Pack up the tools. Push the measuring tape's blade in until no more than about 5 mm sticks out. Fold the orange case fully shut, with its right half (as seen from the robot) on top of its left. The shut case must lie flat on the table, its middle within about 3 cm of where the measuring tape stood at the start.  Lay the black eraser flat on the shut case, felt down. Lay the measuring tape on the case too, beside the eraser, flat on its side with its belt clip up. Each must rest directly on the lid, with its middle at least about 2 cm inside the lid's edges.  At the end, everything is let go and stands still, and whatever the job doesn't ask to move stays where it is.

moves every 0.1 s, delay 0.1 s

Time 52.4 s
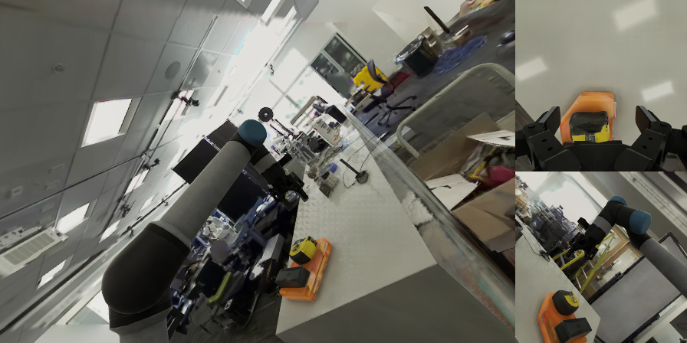C504 R484561429483597484569500428084

R501499503
R500500503
R500500503
R500500502
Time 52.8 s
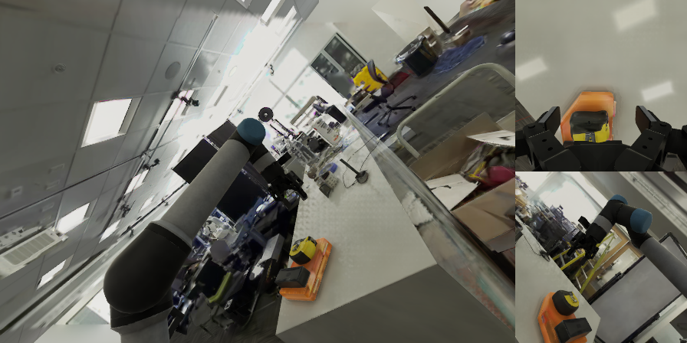C504 R484560430484597484569500428084

hold
hold
hold
hold
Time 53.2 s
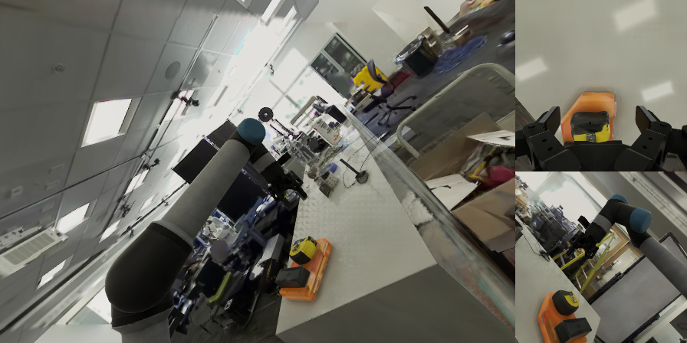C504 R484560430484597484569500428084

hold
hold
hold
hold
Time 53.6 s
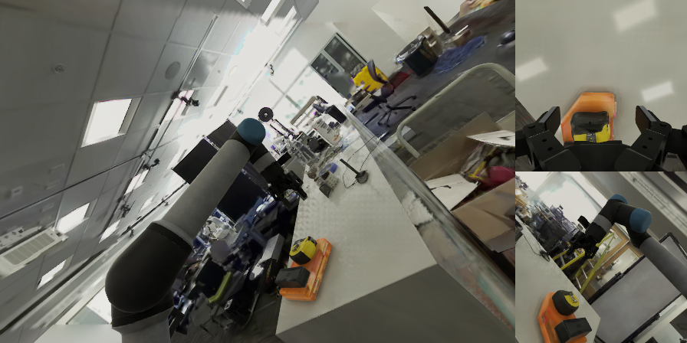C504 R484560430484597484569500428084

hold
hold
hold
hold
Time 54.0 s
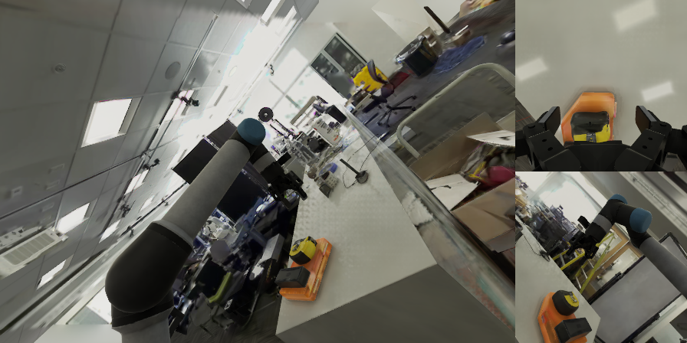C504 R484560430484597484569500428084

hold
hold
hold
hold
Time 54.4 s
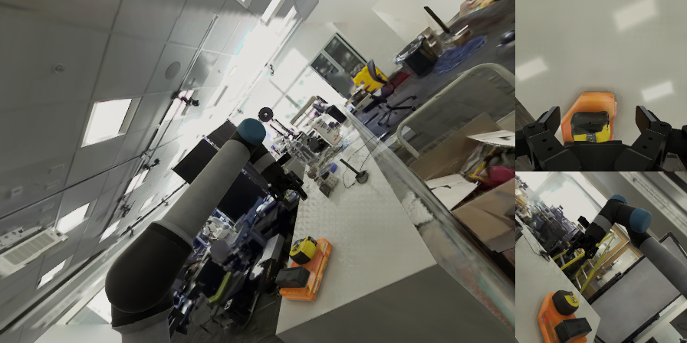C504 R484560430483597484569500428084

done
